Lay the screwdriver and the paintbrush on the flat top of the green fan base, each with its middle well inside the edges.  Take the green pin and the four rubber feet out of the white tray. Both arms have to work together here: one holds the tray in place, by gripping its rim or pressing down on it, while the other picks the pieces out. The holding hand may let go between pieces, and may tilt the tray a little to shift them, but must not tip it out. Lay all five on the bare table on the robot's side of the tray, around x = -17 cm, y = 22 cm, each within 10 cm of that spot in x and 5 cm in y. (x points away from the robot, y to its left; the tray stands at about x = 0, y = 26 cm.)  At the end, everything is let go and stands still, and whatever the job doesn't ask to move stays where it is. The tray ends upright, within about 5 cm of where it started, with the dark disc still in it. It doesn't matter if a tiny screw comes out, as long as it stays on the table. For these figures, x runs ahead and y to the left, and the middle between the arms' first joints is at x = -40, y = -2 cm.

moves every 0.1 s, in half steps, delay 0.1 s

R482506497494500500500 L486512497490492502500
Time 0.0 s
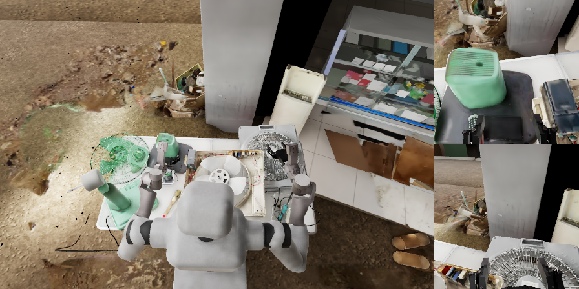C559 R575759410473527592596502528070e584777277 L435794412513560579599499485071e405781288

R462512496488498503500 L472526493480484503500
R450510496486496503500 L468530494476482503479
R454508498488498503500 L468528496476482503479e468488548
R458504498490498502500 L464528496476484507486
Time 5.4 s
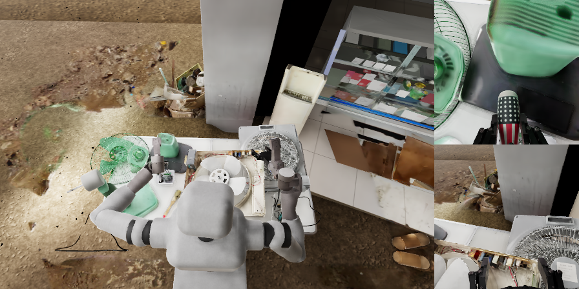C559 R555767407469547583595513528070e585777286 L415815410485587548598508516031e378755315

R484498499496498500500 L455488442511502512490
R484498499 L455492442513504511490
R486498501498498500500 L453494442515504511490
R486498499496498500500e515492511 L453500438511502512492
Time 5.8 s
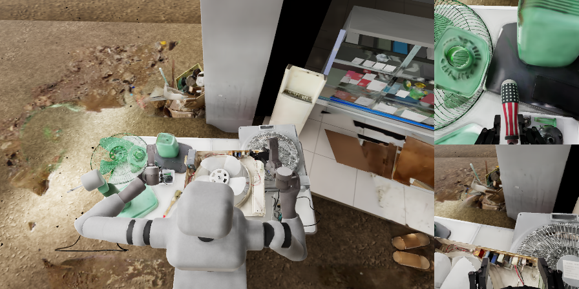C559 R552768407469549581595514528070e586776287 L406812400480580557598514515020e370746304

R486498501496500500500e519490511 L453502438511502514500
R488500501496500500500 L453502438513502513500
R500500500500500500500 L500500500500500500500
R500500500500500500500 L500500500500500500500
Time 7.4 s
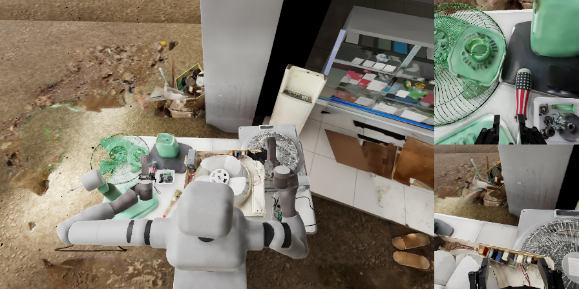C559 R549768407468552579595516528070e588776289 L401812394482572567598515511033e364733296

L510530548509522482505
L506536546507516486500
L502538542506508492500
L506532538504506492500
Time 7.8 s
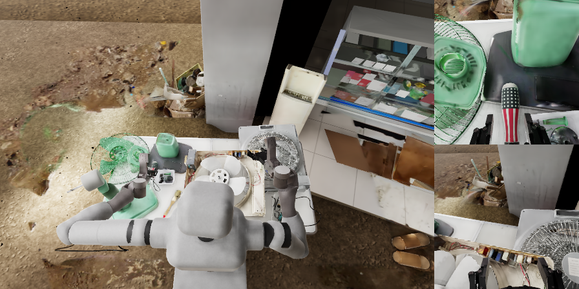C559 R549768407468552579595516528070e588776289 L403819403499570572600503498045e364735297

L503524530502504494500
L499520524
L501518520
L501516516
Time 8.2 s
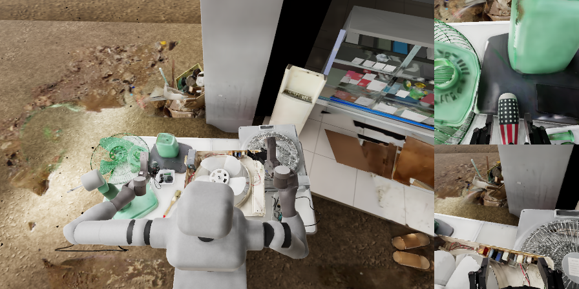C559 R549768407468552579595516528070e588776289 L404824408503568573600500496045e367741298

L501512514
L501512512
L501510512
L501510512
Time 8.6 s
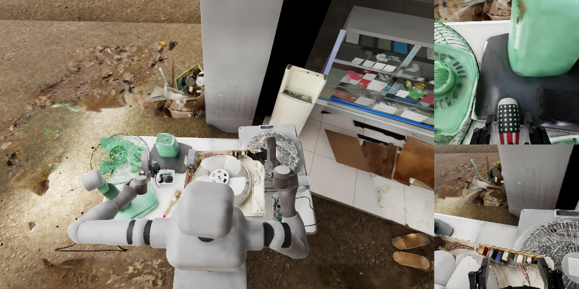C559 R549768407468552579595516528070e588776289 L404826411503568573600500496045e368744299

L502510510
L502506506500502500470
L500502502500502500470
L498500502500500500479
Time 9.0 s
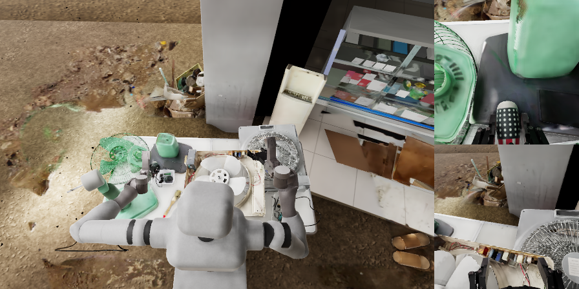C559 R549768407468552579595516528070e588776289 L405828412504568573600500495034e369746300

L498500502500500500484
L498500502500500500484
L498500502500500500484
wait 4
R498500500 L500470492
R496502500 L497442484500498502490
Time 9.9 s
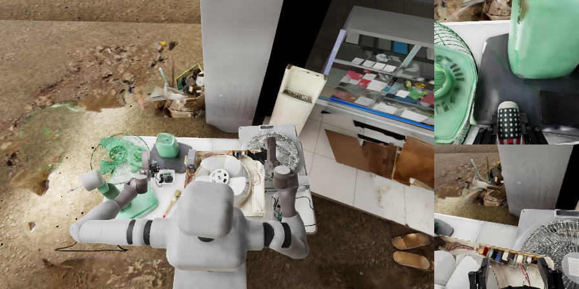C559 R549768407468552579595516528070e588776289 L404827412504569573600499495032e368745300

R494502500498500500500 L491424484
R494502498e524484505 L484444465500496506490
R492500500498500502500e532478502 L471464447500492510490
R496506498 L469476437500490510490
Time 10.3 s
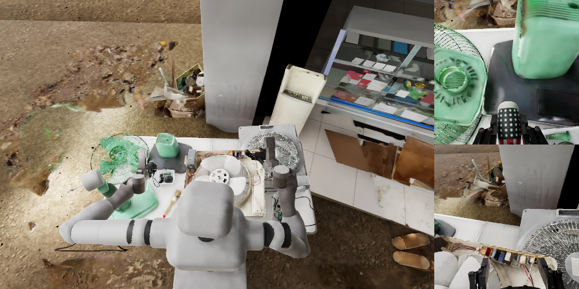C559 R548768407468552579595517527070e589775290 L402816407499569573600503498032e365735298

R492504498496498498500 L469480435500490510490
R490502498e517488511 L467486434500490510490
R488500501496500502500e522484509 L467492432500488510490
R496504500 L480496457500494506490
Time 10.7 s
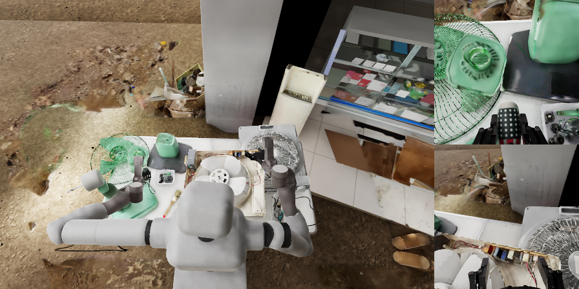C559 R546769406467554577594518528070e592773291 L395812394489568573599510506032e362722295

R494502502 L482500457498494506490
R492504500498500500500e518484507 L471500445500490508490
R488502499e525480511 L467504434500490510490
R492504500496500498500 L478526457498494506490
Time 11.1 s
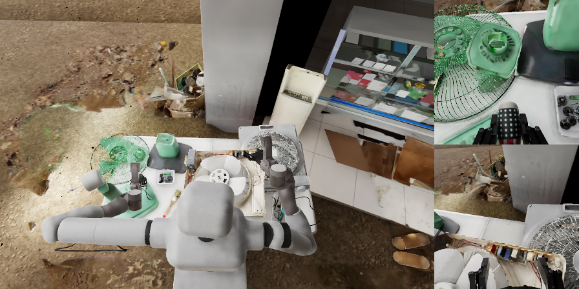C559 R544770406467555576594519527070e595771292 L389812385481567572598515512032e361716295

R490504500 L489540480
R490500500496500500500e523478513 L492542492
R492502498e535468510 L494536492
L496522496
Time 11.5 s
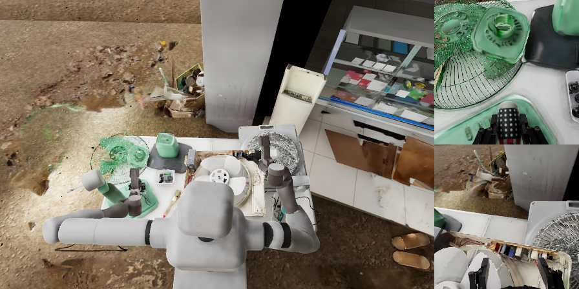C559 R542770406467557575594520527070e598768295 L387819380478567571598518513032e361718294

R492504500496498500500 L500510500
R486504501e519478517 L500504502
R484504501496500502500e527470517
R490506498494500498500 L500500500502500500514
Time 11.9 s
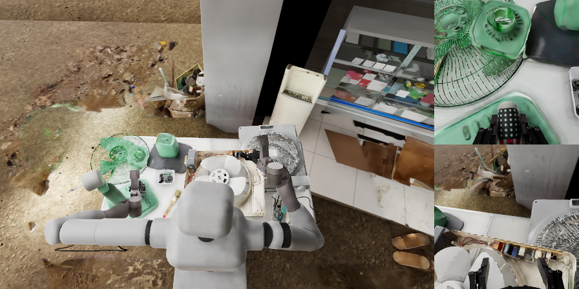C559 R540771405466559573594521527070e601765297 L386821380478567571598517514032e362720294

R488504501 L502500500502500500513
R486502501496500500500e517480517 L500500500502498500510
R488504499e523472515
hold
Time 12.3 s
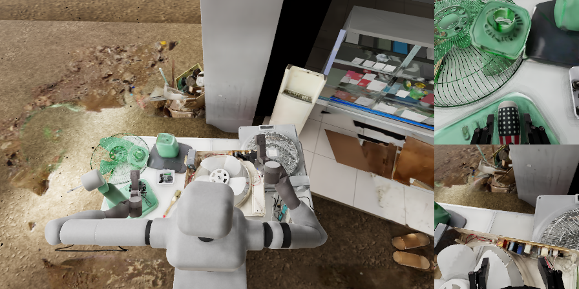C559 R537772405466562571594522526070e604762300 L386821380478567571597517514043e362721294

hold
hold
hold
R494502500498500502500 L502470500
R488504499496500502500 L504440500
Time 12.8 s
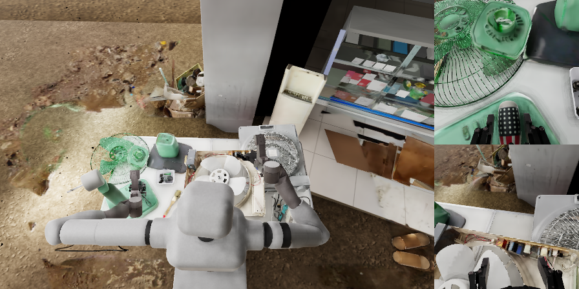C559 R537772405466562571594522526070e605760301 L386821380478567571597517514043e362720294

R484504499494498500500 L504426504
R480504499494498500500e505486524 L522456509490514498500
R476504499494498502500e507484528 L538486508478526497500
R474506497492498500500 L544498508474530497500
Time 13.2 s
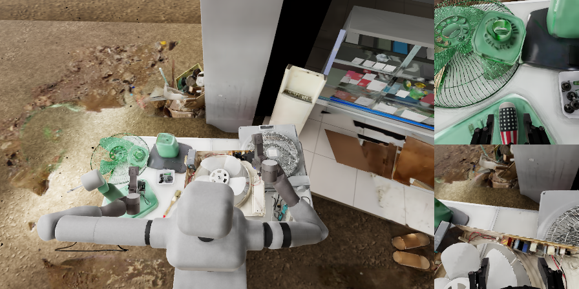C559 R533773404465564568593524526070e604760304 L390812379483571568598517508043e362709295

R470506497490498500500 L544498508474528497500
R462506498490498502500 L544498508474528497500
R460506498490498502500e488498541 L543496510476530497500
R454510496486498503460e488492545 L544498508476530497500
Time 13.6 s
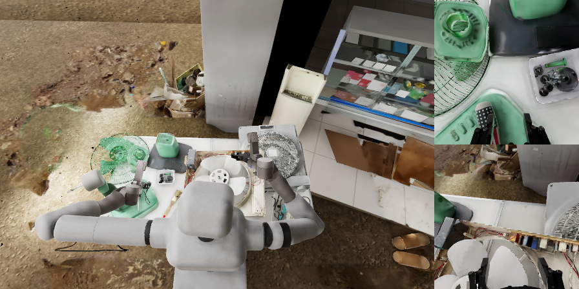C559 R527775404464569563593527525070e602761311 L399814379497584554598513484043e362708295

R454510498486498503460 L544500508474528497500
R444510499484496505464 L550500506474526495500
R438512495482496505483 L554498505476526493500
R436510495482498503494e479480559 L560500489478522491492
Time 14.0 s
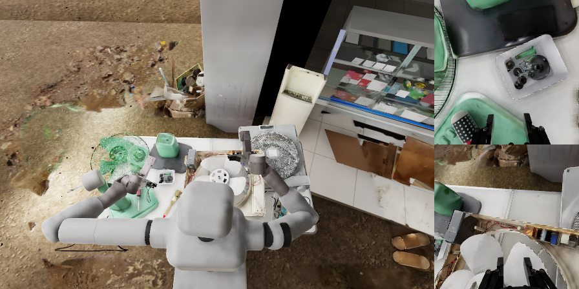C559 R516778402461576552592532522023e597760321 L410816378510594533592504460043e362720296

R436510495482498503500e485470561 L563502477481516489492
R452508500488498501500 L557502473486512491494
R452508500488498503500 L552504463490506492500
R448512494484496505500e480480541 L554504451492500492500
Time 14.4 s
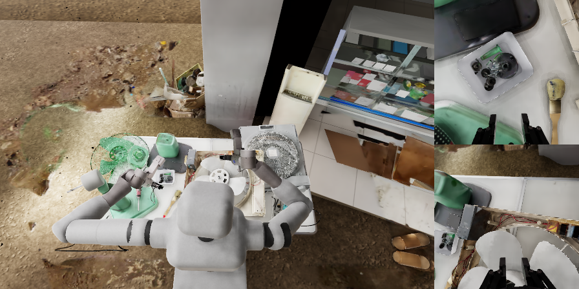C559 R506781401459580543591536519023e592757331 L421816373519596522588494453036e363729297

R450512494484496503500e486470543 L552506447494498492500
R468506502490498500500 L538506460496500494500
R470504501492500500500 L531510469498500496500
R472506497492500502500e493476526 L529512477498498496500
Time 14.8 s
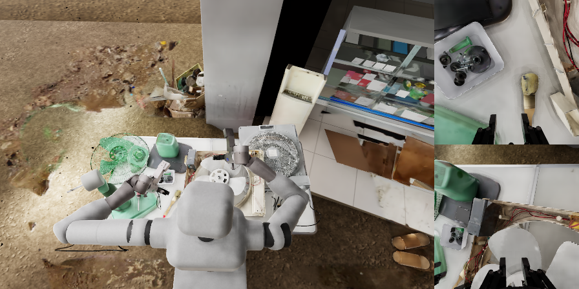C559 R498783401457583535590540517023e589754337 L429817366522596520588489455036e363730296

R472506495492498502500e501468526 L531512477
R484504501 L527508483e502504506
R484502503496500500500 L521506485498500496500e500500506
R484502499e499478516 L516504491
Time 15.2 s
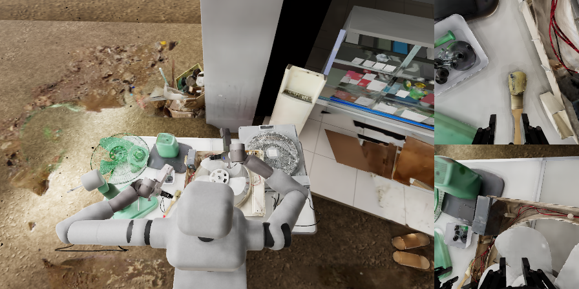C559 R494784400456584531590541515023e588750341 L434820362524595519589487456036e364732297

R488502499496500500500e505474516 L512504493
R492502500 L514504491
R490502500498498500500 L516504489
R486502499496498502500 L516504489500500498500
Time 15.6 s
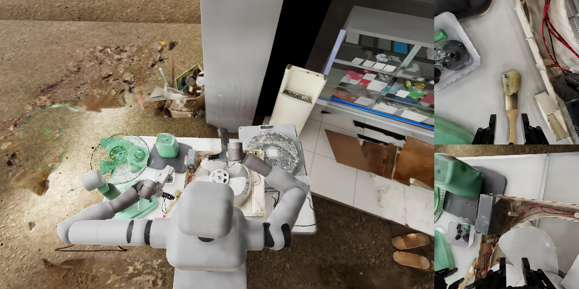C559 R491784400456585529590542514023e587747343 L436821361524595519589486456036e364733297

R492502498e500486508 L512502493
R496500498e504486506 L504500496
hold
hold
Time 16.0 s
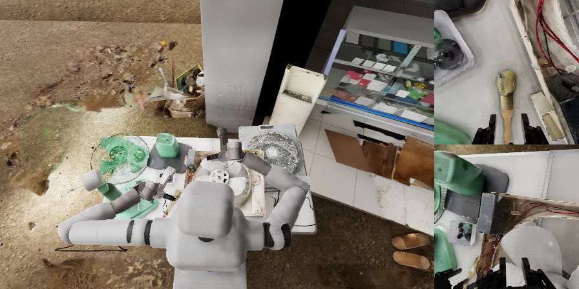C559 R490785400455585528589543514023e587746344 L438821360525595518589485456036e364734297

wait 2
L504518506
L509532512
L512538507
L510530506
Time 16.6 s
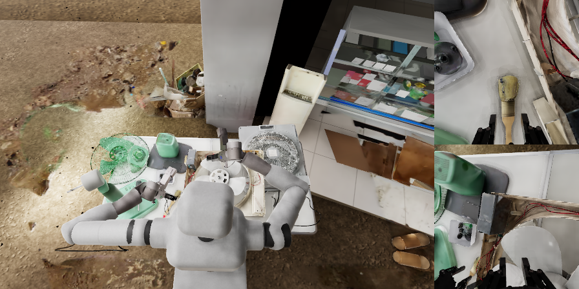C559 R490785400455585528589543514023e587746344 L439825361525595519589486456036e365738297

L506518502
L504514500
L502514502e502502510
L504516500e503504512
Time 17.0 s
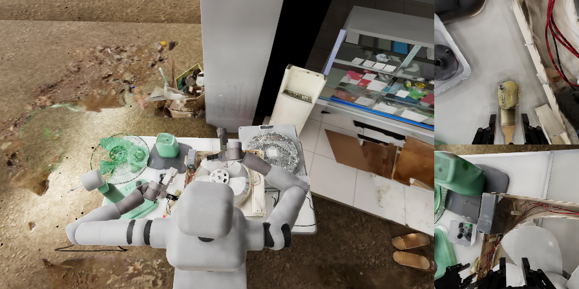C559 R490785400455585528589543514023e587746344 L440829362525595519589485456036e367742298

L504514506
L504514506
L504512504500500498473
L504510502500500498473
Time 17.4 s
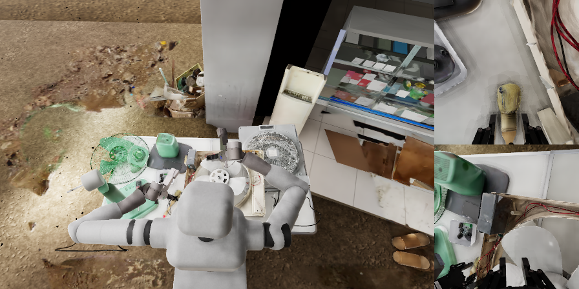C559 R490785400455585528589543514023e587746344 L440832362525595518588485456031e368743299

L502506502500500500483
L500504500498500500487
L498504498498500500487
L498504496498500500487
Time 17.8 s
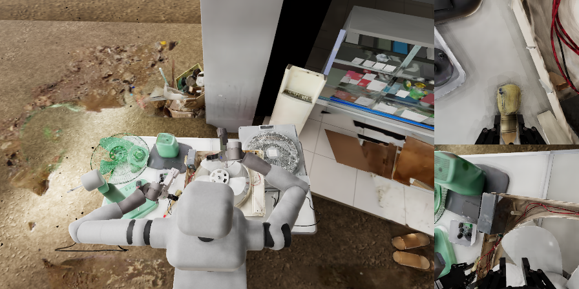C559 R490785400455585528589543514023e587746344 L441832363526595519588485456023e368744299

L498504496
L498504496
L498504496
L498504496
R482508495 L492474498
R465514490498502500500 L488444503
R455520484 L482426511
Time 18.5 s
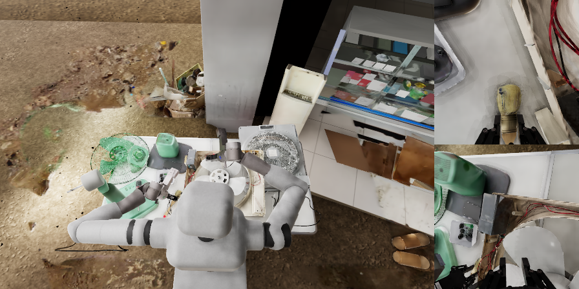C559 R488785399455585528589543514023e586746345 L440830362526595517589483457023e367742299

R453524484496502502500 L465436512502490504490
R449526482 L444448507502480506490
R459522486496502502500e477502511 L450464506502482506490
R453524482e473504511 L446482501502478508490
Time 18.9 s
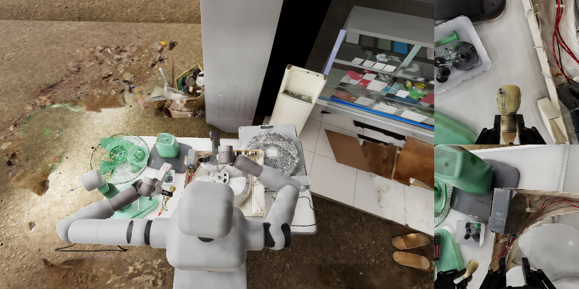C559 R479789396454584527589545512023e579749347 L433818364523595520592485464023e363730298

R447524484498504502500 L436494499502468506490
R435526479496502502500 L424498496500466508490
R435532477494502502500 L422500494500466508490
R435532477496502502500 L424498496500466508490
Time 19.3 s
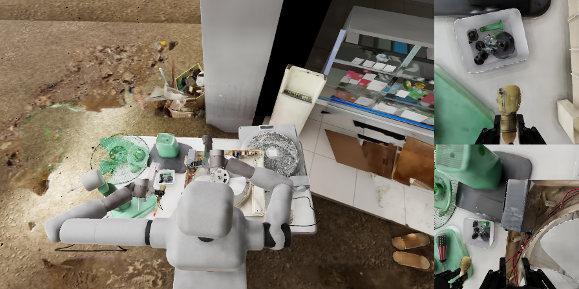C559 R468793393453584526588547509023e572751349 L421816364514596526598489485023e362718295

R435532475496502502500 L422500492498464508490
R435530475494502502500 L422508494500466508490
R437530477494502504500 L422518494500468508490
R461520486 L452514492498480504490
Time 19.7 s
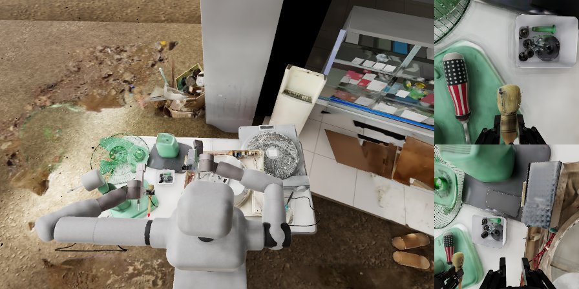C559 R455798389451584525587549506023e562755350 L406817363503596529599494510023e362708295

R461526486 L476528495498494502490
R451530488498504500500 L486542499
R461524486 L494534496
R472528493e478498503 L498514498500498498514
